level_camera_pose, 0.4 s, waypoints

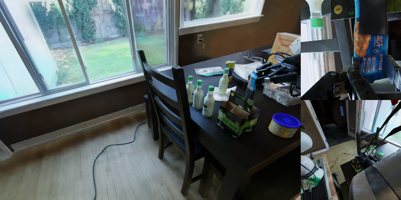R 368 258 495, -95 31 -2, 0 -7 -100, 39. Camera 494, -4 54 84, 100 8 0
R592564374405531498500493400039

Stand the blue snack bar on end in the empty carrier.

R595563373405531502497500400025
